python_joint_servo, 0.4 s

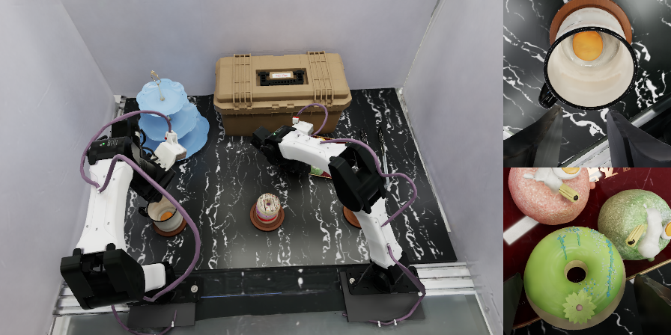R joints 41 128 98 -60 45 71, 379 -109 43, 45 -54 -71, -57 -79 23, 79. L joints 7 75 72 -76 14 50, 225 312 185, 23 -21 -95, -70 -71 -1, 32. Camera -163 50 934, 52 0 -86, -4 -100 -2
right.servo_j([0.723, 2.237, 1.711, -1.047, 0.780, 1.232])
right.gripper.move(0.079)
left.servo_j([0.114, 1.302, 1.257, -1.325, 0.248, 0.865])
left.gripper.move(0.032)

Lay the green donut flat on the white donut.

right.servo_j([0.725, 2.230, 1.698, -1.024, 0.782, 1.230])
left.gripper.move(0.031)
